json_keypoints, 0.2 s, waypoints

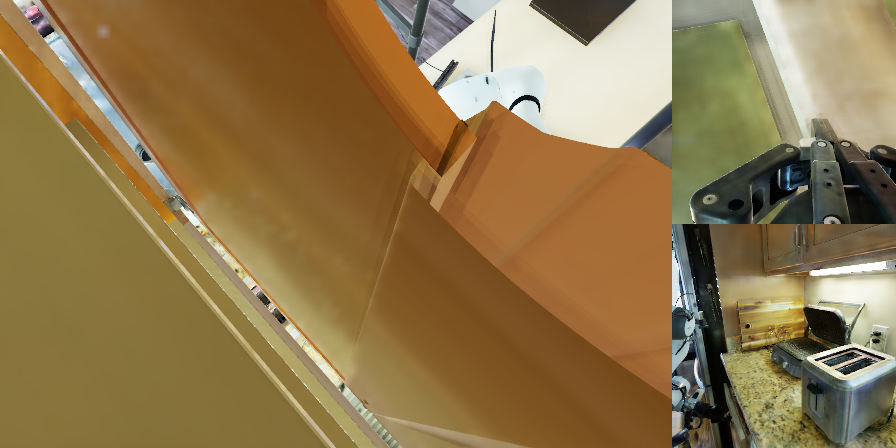R 304 374 48, 79 -49 -37, -20 36 -91, 1. Camera 705 218 1484, -25 -25 -93, -72 70 0
{"arm": {"points": [209.0, 433.1, 92.3, 305.7, 370.5, 57.4, 301.6, 378.0, 38.6]}}

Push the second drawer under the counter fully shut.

{"arm": {"points": [219.6, 430.2, 66.9, 315.0, 362.8, 37.4, 312.1, 369.8, 18.9]}}
